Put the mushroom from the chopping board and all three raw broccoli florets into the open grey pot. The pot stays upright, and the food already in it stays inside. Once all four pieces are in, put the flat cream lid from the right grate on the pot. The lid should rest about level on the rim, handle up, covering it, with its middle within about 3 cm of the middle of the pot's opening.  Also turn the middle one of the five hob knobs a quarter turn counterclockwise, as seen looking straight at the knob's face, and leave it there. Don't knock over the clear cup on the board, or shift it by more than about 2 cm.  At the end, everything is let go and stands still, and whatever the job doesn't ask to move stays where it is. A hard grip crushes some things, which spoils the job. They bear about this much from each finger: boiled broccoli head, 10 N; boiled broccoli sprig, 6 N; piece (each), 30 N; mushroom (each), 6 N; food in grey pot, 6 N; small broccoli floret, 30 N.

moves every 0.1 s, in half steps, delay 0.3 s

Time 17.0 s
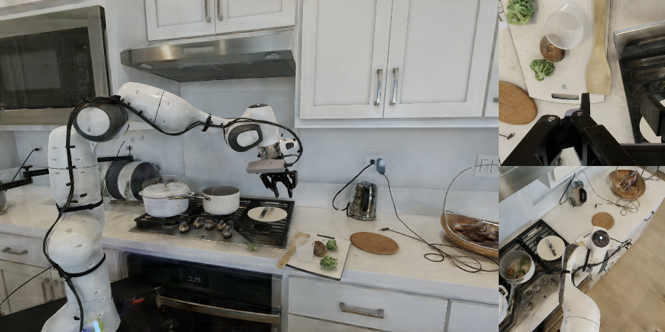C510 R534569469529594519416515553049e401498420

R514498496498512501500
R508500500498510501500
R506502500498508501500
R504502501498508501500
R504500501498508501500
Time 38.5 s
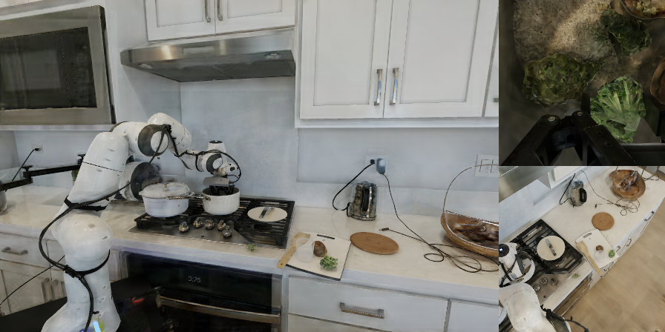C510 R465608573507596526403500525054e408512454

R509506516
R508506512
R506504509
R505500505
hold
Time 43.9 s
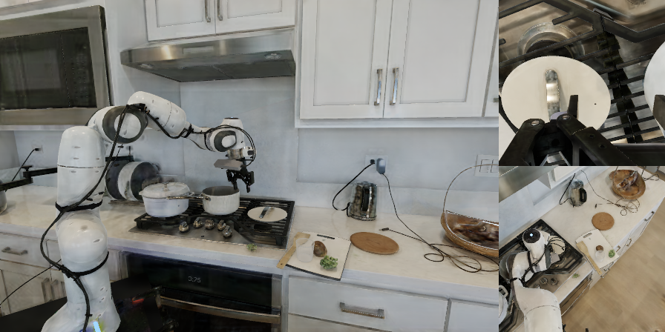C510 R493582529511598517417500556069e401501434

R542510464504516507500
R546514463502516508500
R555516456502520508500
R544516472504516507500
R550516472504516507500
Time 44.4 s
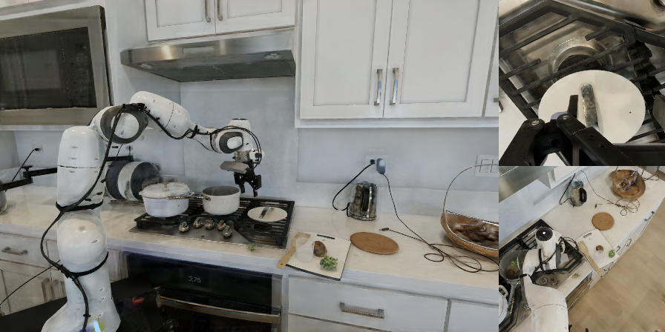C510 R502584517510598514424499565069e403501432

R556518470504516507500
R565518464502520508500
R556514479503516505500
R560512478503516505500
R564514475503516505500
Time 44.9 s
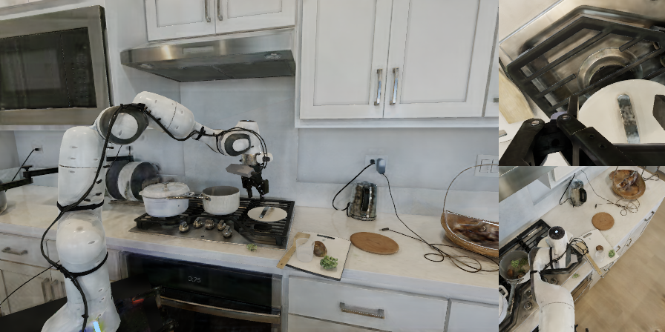C510 R510586505510599511433498574069e405501431

R572516466502520508500
R561512479502516506500
R566514476503516505500
R568516475503518505500
R576516465502520508500
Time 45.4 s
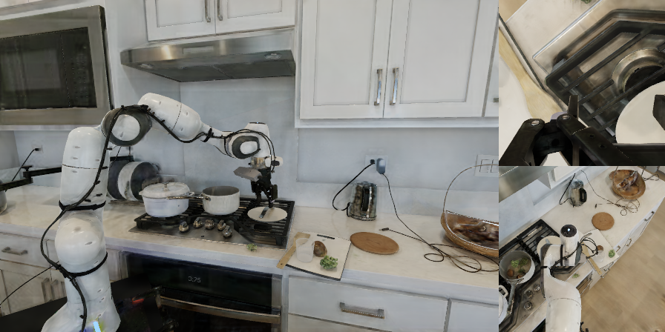C510 R519588495509599509440498580069e409503431

R563514479503516505500
R568516477503516505500
R570516475503516505500
R576518467503518505500
R567516478503514505500
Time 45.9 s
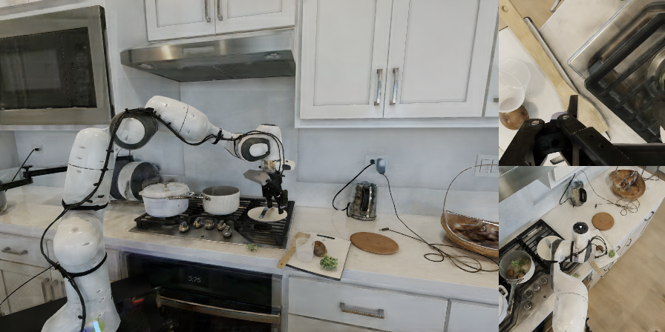C510 R529591483508600506451499587069e415505431

R570518477503516505500
R574518474503518505500
R580520466503520505500
R569516479503516505500
R570520477503516505500
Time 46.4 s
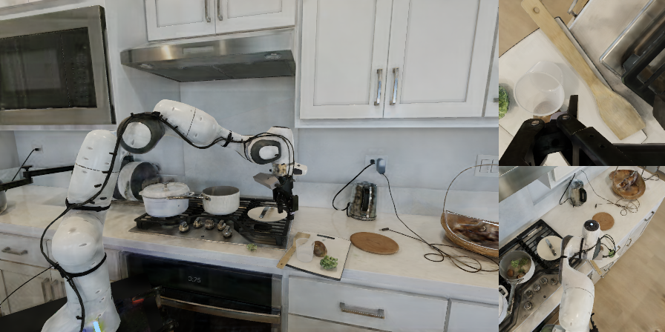C510 R537593474506600504459499591069e420508431

R574522474503518505500
R582524466503520503500
R570522477503514503500
R572526474503514503500
R573528472503516503500
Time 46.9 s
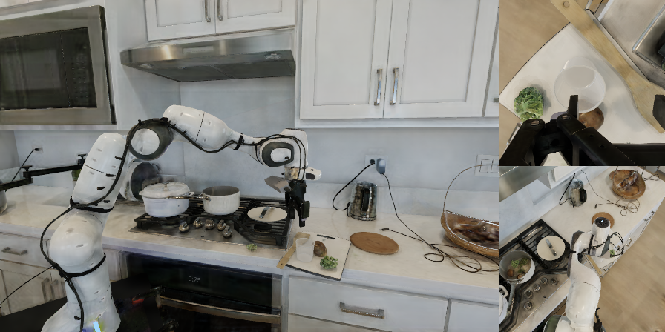C510 R547595463504600501471500596069e428514431

R579532464503520503500
R568528477505516503500
R567530480505514503500
R562530485505512503500
R560530486503512503500
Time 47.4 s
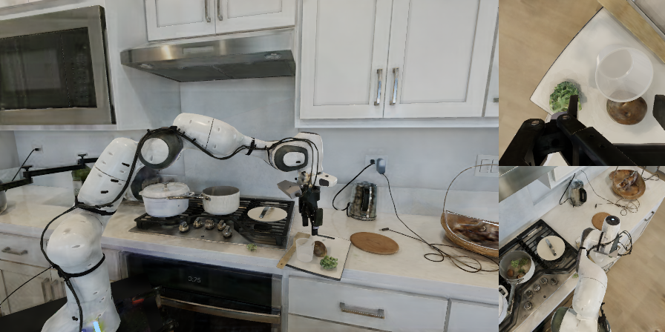C510 R557598451502600499483501599069e436521430

R555528489504510501500
R552528494504508501500
R541522506504506501500
R536520509504504501500
R534518512506504500500
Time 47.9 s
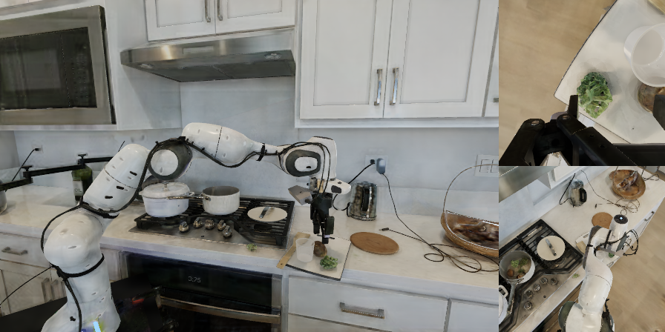C510 R563601445500600498490502599069e443528429

R532518510506504498500
R533520508506504498500
R531522506506504500500
R531522506506504500500
R527520509
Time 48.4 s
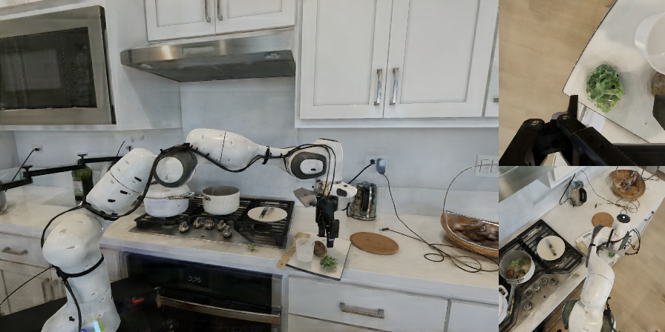C510 R566603442500600497493503600069e446533428

R525518514
R520514520
R516512521
R516512521
R516512521
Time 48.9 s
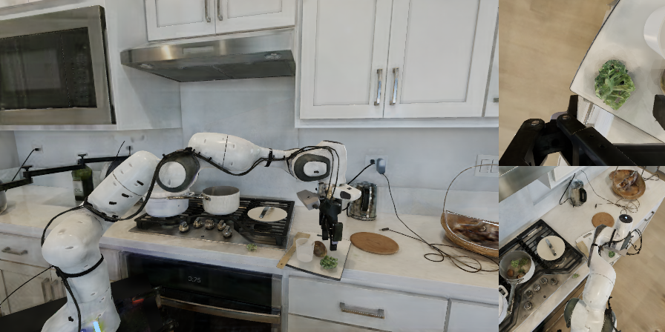C510 R568604440499600497496503600069e448536428

R515510517
R515504510
R512498505
R506492500
R502492499
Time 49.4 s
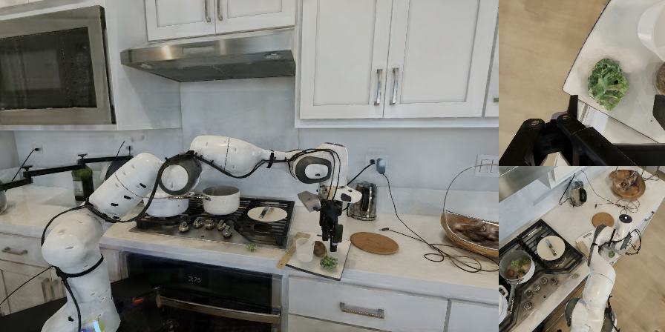C510 R569607442499600500496500600069e450539428

R498494499
hold
R496500499
R496502499
R496502499
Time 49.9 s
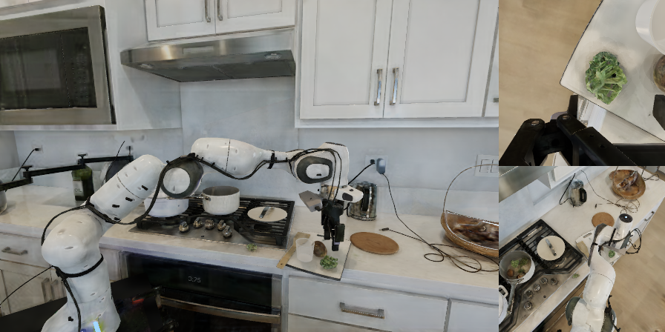C510 R571606443500600500496500600069e451540428

R496502499
R496502499
R496502499
R496502499
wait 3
R498496501
R500496500
R500496500
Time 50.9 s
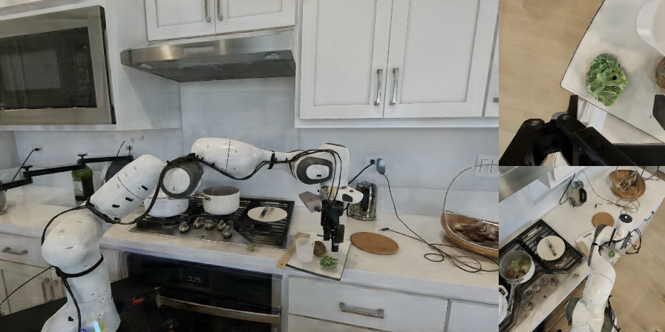C510 R570606442499600500496500600069e451540428

hold
hold
hold
hold
hold
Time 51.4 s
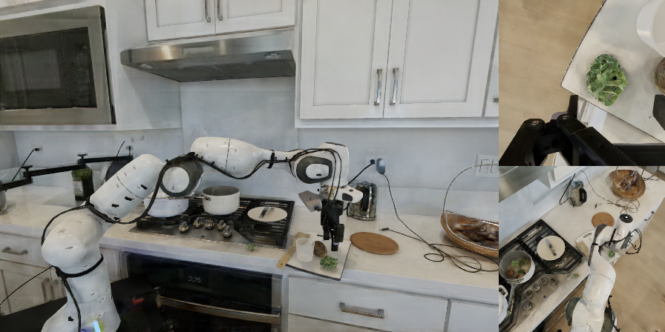C510 R570606442499600500496500600069e450540428

R503516503
R503532503
R503556503
R502568501
R502558501
R502554501
R505546503
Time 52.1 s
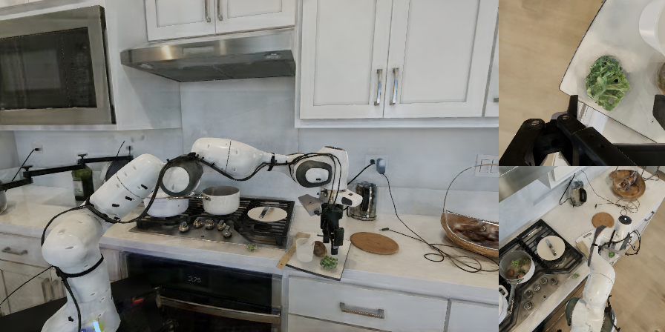C510 R570611442500600500496500600069e450540428

R507542504
R507538504
R507530504
R510526506
R510524506
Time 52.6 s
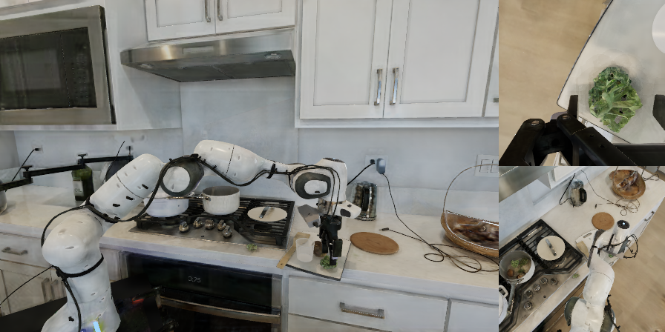C510 R569619442499600500496500600069e450540429

R510526506
R510528506
R510530506
R510524508
R510516508
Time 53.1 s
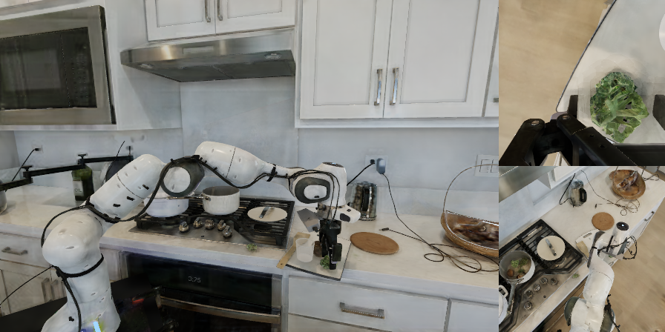C510 R569623442499600499496501600069e450540429

R510512508
R510508508
R510508508
R510508508
R510508508
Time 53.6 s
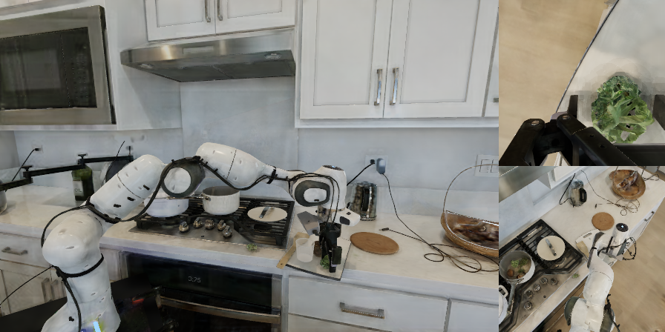C510 R569625442499600499496501600069e450541429

R508506506
R507502504
R507500502
R506498500
R504498499
hold
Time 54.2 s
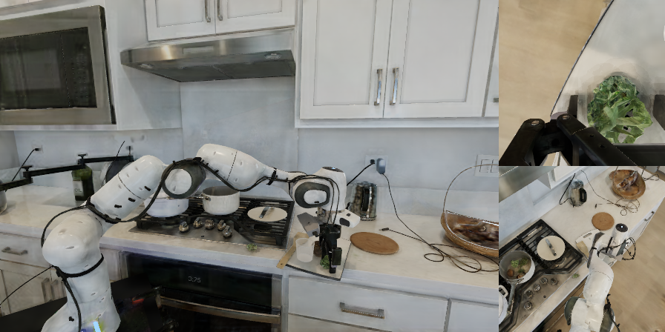C510 R570626443500600500495500600069e451541429

hold
hold
hold
hold
hold
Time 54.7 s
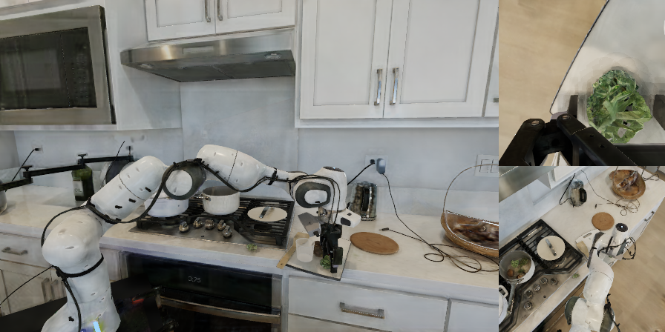C510 R571626443500600500495500600069e451542429

hold
hold
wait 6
R500498500500500500460
R500500500500500500460
R500500500500500500460
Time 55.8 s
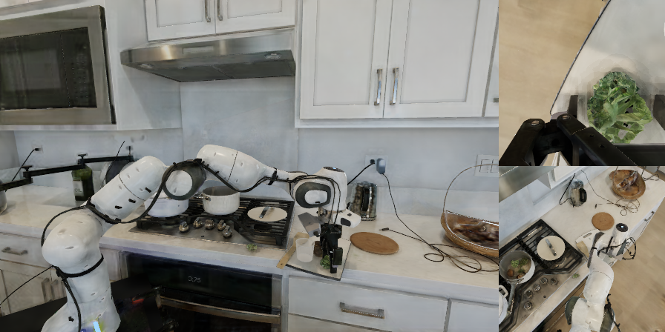C510 R570626443500600500495500600069e451542429

R500500500498500501460
R500500500498500501460
R499500498500500500461
R501502498500500500461
R502502499500500500461
